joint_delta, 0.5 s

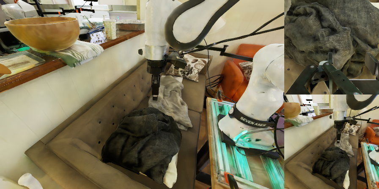R joints 7 -12 2 -149 7 133 -10, 397 79 474, -9 8 -99, -25 96 10, 59. Camera 310 481 802, 28 -73 -63, -93 -37 2

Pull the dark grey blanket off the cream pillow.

R510601530468453664575501
